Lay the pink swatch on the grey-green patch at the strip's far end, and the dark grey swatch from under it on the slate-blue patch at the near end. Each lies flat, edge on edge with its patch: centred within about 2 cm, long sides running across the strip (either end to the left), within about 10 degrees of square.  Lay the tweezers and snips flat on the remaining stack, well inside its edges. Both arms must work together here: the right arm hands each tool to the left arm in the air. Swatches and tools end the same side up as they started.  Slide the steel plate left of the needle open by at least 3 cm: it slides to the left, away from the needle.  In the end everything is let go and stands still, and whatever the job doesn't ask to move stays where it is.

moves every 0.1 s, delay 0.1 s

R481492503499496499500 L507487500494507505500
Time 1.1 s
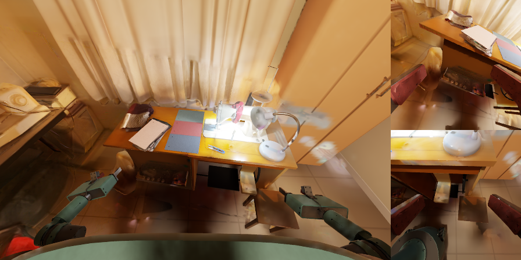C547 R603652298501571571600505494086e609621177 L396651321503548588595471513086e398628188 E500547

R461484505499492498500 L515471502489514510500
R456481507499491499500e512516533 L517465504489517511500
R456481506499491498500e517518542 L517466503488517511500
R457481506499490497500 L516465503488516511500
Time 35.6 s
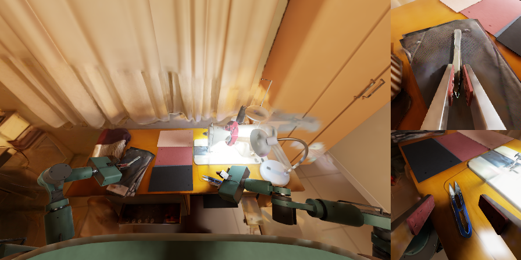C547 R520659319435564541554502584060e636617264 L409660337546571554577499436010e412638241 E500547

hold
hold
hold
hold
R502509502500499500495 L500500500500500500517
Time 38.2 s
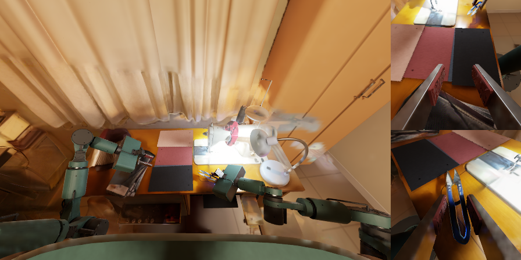C547 R511657322440564548563501578026e624621268 L448646336571570499499500400040e401629272 E500547

R454481498500511500490 L540493501500527500505
R454481497500511500490 L540493501500527500500
R473488498500506500490 L540492501500526500500
R492496499 L540493501500526500500
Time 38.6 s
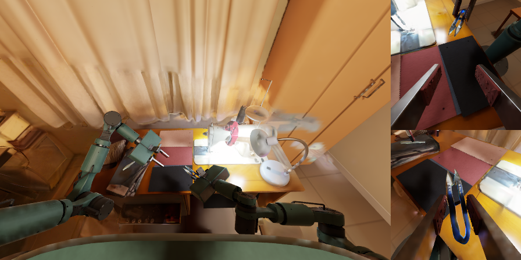C547 R493650320446564555573502569026e603627270 L465645335564570470458499409044e406617288 E500547

L538494499501523500505
L536495497501520500505
L530501490500511500500
L525505485500503500500
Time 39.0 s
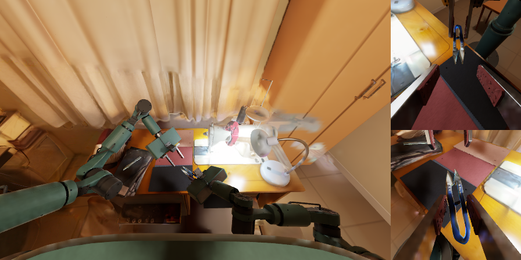C547 R494650320447564555573502568026e601627269 L481643333554570453434501425049e415606299 E500547

L514505489
L503502497
hold
hold
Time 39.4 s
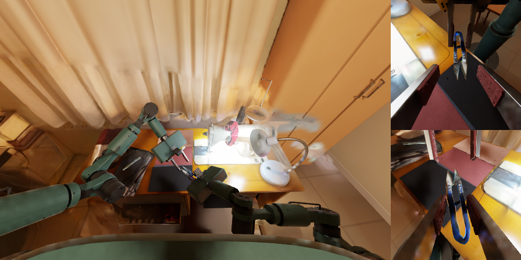C547 R493650320447564555573502568026e601627270 L484645330553570452433500426049e418608296 E500547

L505509493500498500500
L510518486500497500500
L510517487
L509513491
L505507496500499500460
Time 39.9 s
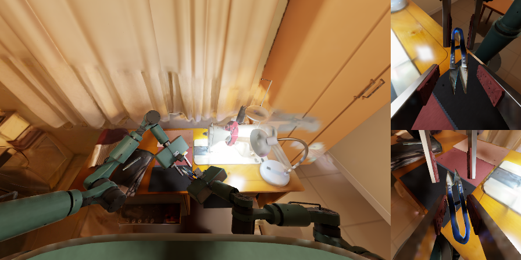C547 R493650320447564555573502568026e601627270 L488651325554570454435500424049e419612293 E500547

L501502498500499500460
L500500499500500500466
L500500500500500500475
L500500500500500500475
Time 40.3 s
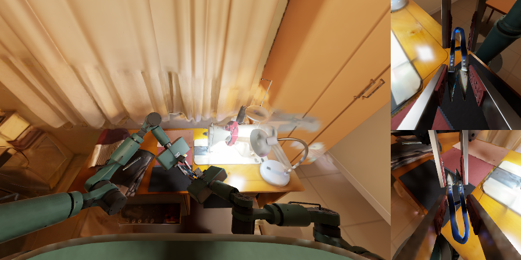C547 R494650320447565555573501568025e601627270 L488652325555570455436500423026e419613292 E500547

L499500500500500500475
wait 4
R500500500500500500526
R500500500500500500526
R500500500500500500518
hold
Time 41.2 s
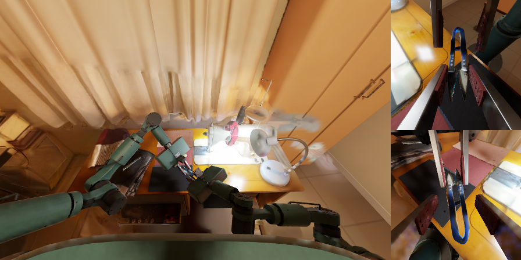C547 R494650320447565555573501568050e602627269 L488652325555570455436500423026e418612292 E500547

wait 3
R510494498 L486498511500499500490
R520488496 L471496523500497500490
R531492497500500500510 L462497516500487501490
R539497497500500500510 L459499504500478500490
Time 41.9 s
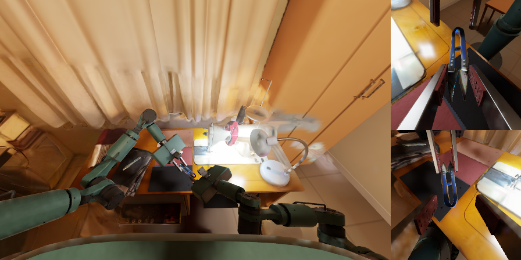C547 R502647320447564556573501568057e609626268 L479649331559570460443501418026e413615290 E500547

R545501498500500500516 L457504496500475500490
R548503498500500500513 L457504494500473500490
R549504498500500500517e546493472 L457504493500472500490
R549505498500500500513e545490470 L456504493499472500490
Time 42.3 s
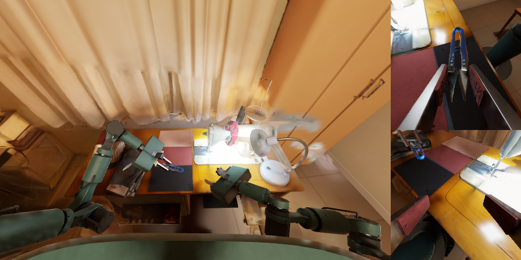C547 R522648319447564556573501568082e626624261 L460650330570570487481501402026e404628273 E500547

R528503499 L456504493499472500490
R507501500 L457504493500472500490
L457503494500472500490
L456503494499472500490e498510456
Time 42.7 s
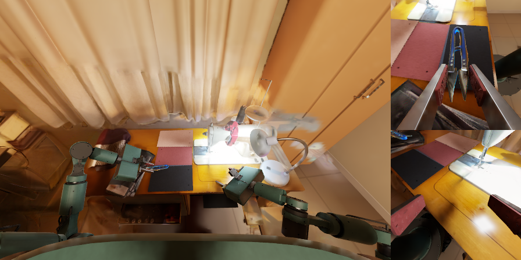C547 R530649319448564556574501567086e635622255 L440651328569570518525500403026e402636253 E500547

L456503493499472500490e501507457
L457503493500472500490
L458503494500472500490
L458503494499473500490
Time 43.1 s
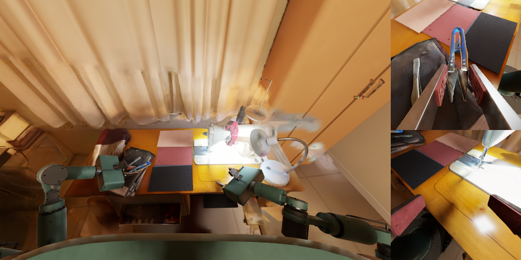C547 R530649319448564556574501567086e635622255 L421652326555571545563500423026e404639237 E500547

L472511495499482500490
L486519497500491500490
L494518498500496500490e501499484
L499515499e497500489
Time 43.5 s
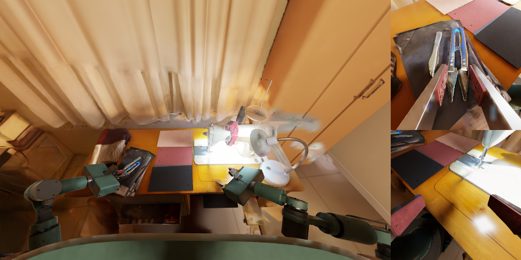C547 R530649319448564556574501567086e635622255 L412657325545571555577500436026e409638228 E500547

L500508499
hold
hold
hold
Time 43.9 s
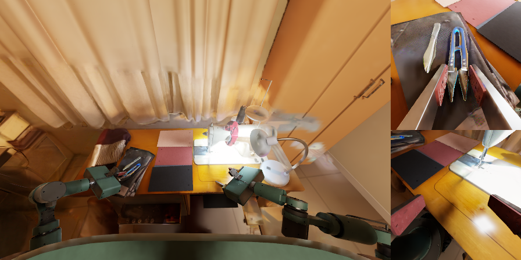C547 R530649319448564556574501567086e635622255 L412660325545571554577499437026e409638225 E500547

L500500500500501500515
L500500500500501500515
L500500500500500500509
hold
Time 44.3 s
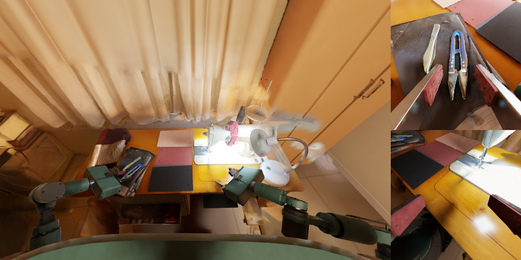C547 R530649319448564556574501567086e635622255 L413659325546571554577499436041e409638226 E500547

hold
hold
L502483500
L504466500
L525475511501504500500
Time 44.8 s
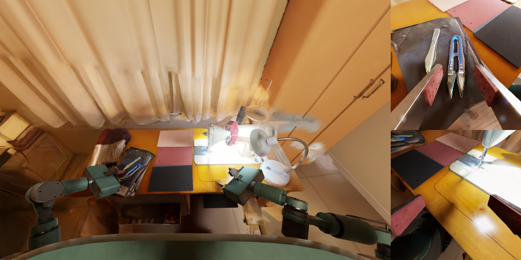C547 R530649319448564556574501567086e635622255 L414653325546571554577499436041e410638229 E500547

L546488520501507500500
L555492523500507500500
L557494524500507500500e517497522
L557497524501507499495e513496520
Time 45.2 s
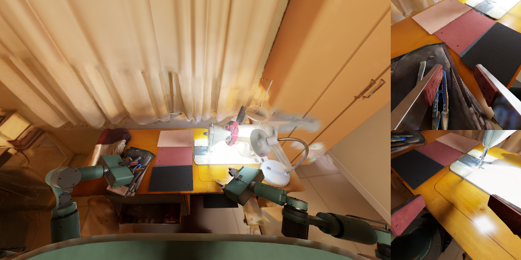C547 R530649319448564556574501567086e635622255 L436649334551571548569499428041e417638239 E500547

L556499524501507499495
L557502524500507500491
L557504525500508500492
L556504525501508500489
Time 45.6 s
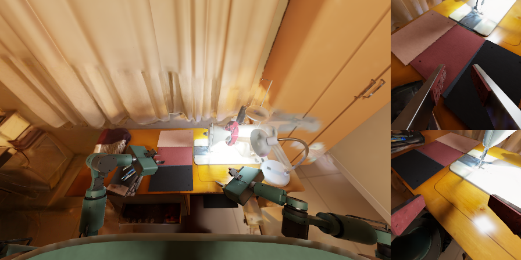C547 R530649319448564556574501567086e635622255 L461651344557571542560499420030e424635249 E500547

L556505525501507500491
L557506525500507499488
L557506525500507499490e509486530
L556505525501507500491e509484532
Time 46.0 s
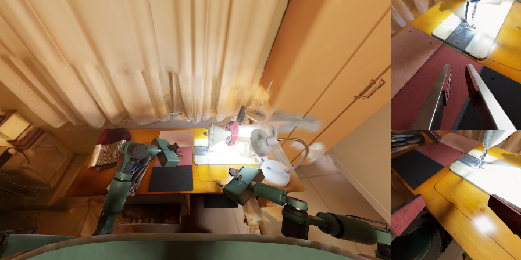C547 R530649319448564556574501567086e635622255 L486654355562570536551499414014e430629260 E500547

L555505525501508500493
L546506520501506499491
L536507516501504500494
L520512508
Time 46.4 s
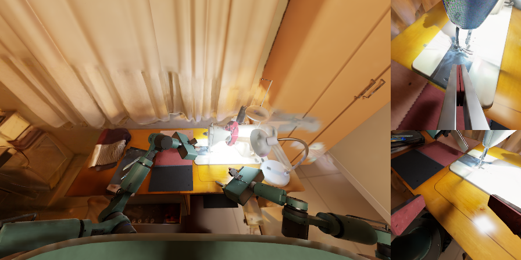C547 R530649319448564556574501567086e635622255 L506658363565570530543499410000e434623271 E500547

L508515503
L502510501
hold
hold
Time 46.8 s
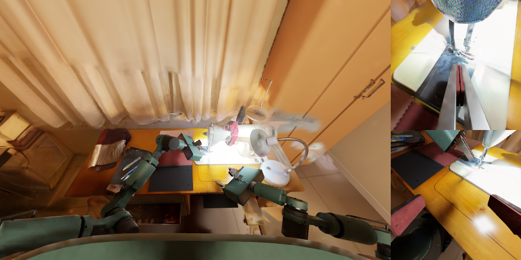C547 R530649319448564556574501567086e635622255 L509662363565570530543499410000e435621273 E500547

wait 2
L499503504
L497506508
L498506506
L499506503
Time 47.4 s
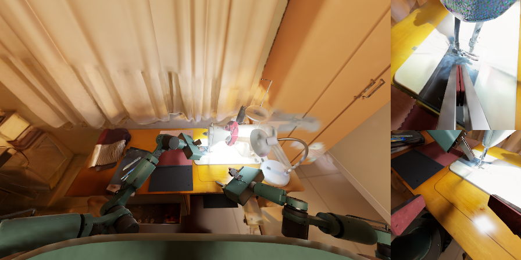C547 R530649319448564556574501567086e635622255 L509663365565569530543499410000e435620275 E500547

L499507501
L499507501
L492504500
L485501499
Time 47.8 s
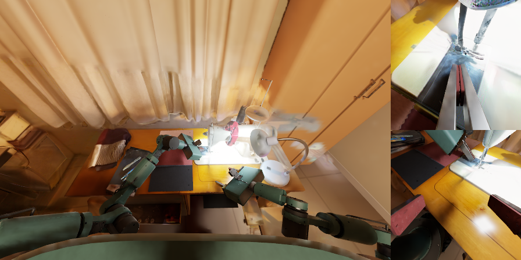C547 R530649319448564556574501567086e635622255 L508664366566568531543499410000e433620275 E500547

L482501500
L482502499
L482502499
L482501500
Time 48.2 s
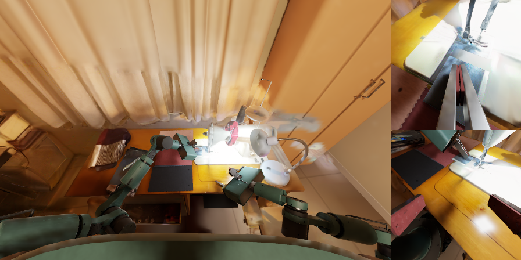C547 R530649319448564556574501567086e635622255 L501664366566568531543499410000e430623274 E500547

L488495500
L494489499
L498492499
hold
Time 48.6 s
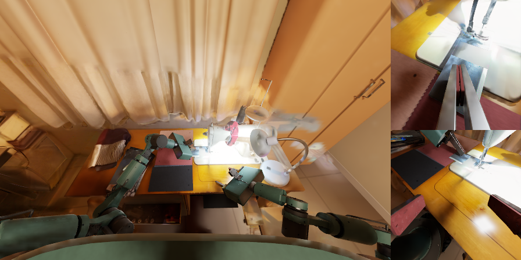C547 R530649319448564556574501567086e635622255 L497662366566569531542500409000e428624274 E500547

hold
hold
L493488498500500500514
L485476495500500500509
L475472485500500500539
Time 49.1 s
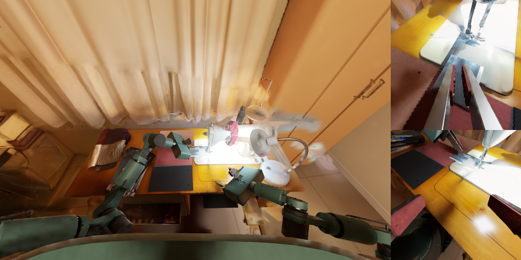C547 R530649319448564556574501567086e635622255 L493657365566569531542500409010e427625272 E500547

L466470477500500500536
L463472473500500500540
L463472472500500500540
L479485484499500500527
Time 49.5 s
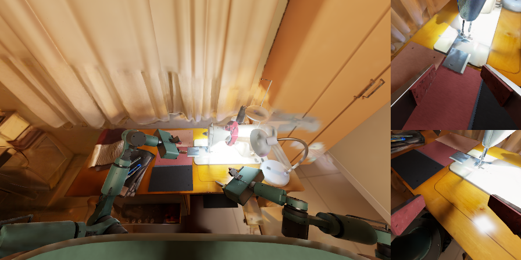C547 R530649319448564556574501567086e635622255 L478644354566569531542500409077e424628268 E500547

L496498497499500500509
hold
hold
hold
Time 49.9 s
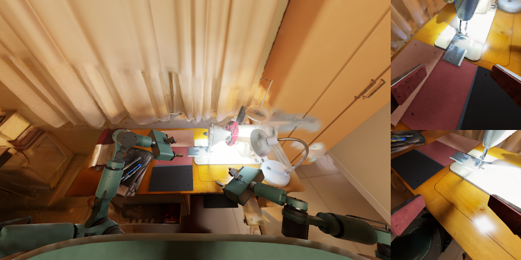C547 R530649319448564556574501567086e635622255 L477643353566569530542500409086e422629267 E500547

hold
hold
hold
hold
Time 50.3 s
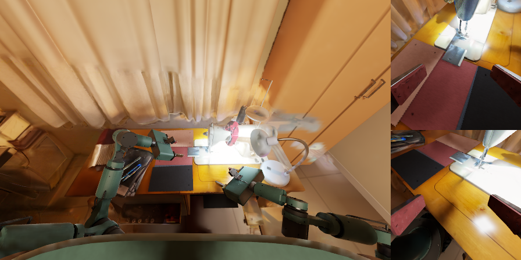C547 R530649319448564556574501567086e635622255 L477643353566569530542500409086e422629267 E500547

hold
hold
hold
hold
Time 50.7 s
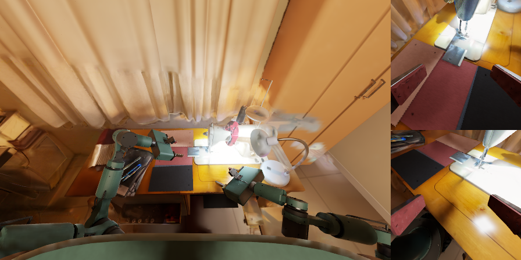C547 R530649319448564556574501567086e635622255 L477643353566569530542500409086e422629267 E500547

hold
hold
hold
hold
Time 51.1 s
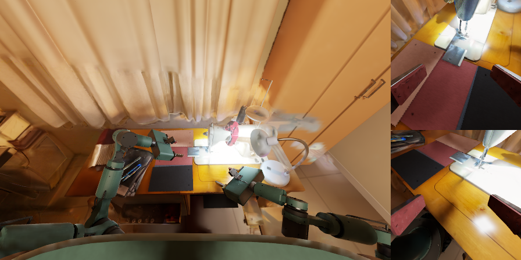C547 R530649319448564556574501567086e635622255 L477643353566569530542500409086e422629267 E500547

done
